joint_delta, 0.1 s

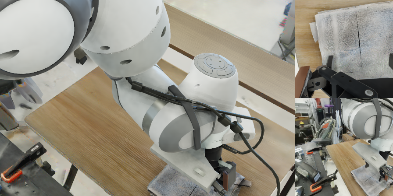R joints -17 41 1 -117 -4 161 -15, 560 -152 64, 2 -1 -100, -3 100 -1, 90. Camera 114 -405 851, 50 47 -73, 68 -73 0

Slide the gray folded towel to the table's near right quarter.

R492357509419509426493500
